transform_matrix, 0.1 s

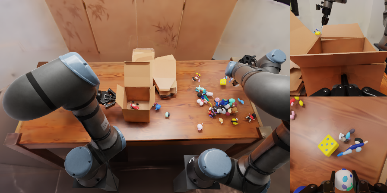R 498 -555 93, 23 11 -97, 41 -91 -1, 32. L 353 143 116, -2 -96 -27, -100 1 4, 0. Camera -159 7 983, 53 0 -85, 1 -100 0
right matrix: 0.882 0.414 0.227 0.498 0.399 -0.910 0.110 -0.555 0.252 -0.007 -0.968 0.093; gripper: 0.032
left matrix: 0.033 -0.999 -0.017 0.353 -0.271 0.007 -0.962 0.143 0.962 0.037 -0.271 0.116; gripper: 0.000

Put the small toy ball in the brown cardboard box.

right matrix: 0.880 0.415 0.230 0.499 0.400 -0.910 0.108 -0.555 0.254 -0.003 -0.967 0.118; gripper: 0.000
